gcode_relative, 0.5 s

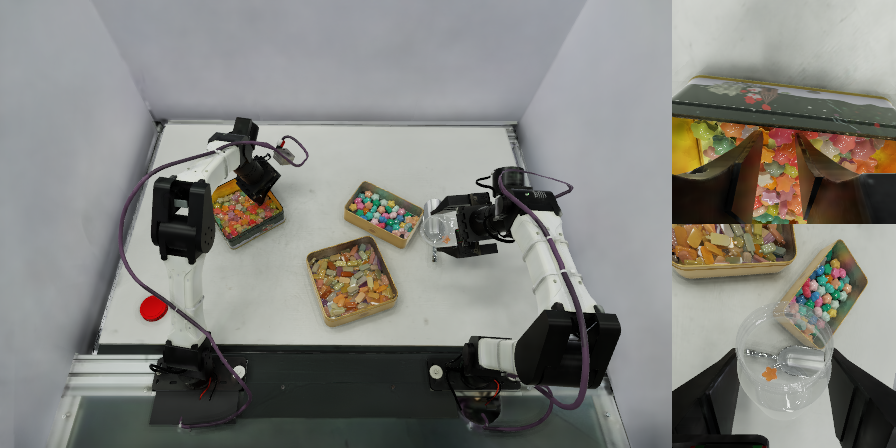R 274 -233 173, 35 31 -88, 90 14 41, 73. L 462 218 33, 22 -24 -95, -75 -66 -1, 26. Camera -175 10 943, 52 -1 -86, 0 -100 1

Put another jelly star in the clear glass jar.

T1 G91 G1 X-0.3 Y0.1 Z-0.3 A0.0 B0.0 C0.0 S31.7
T2 G91 G1 X-0.2 Y-0.4 Z-1.8 A-0.1 B0.0 C0.0 S13.8
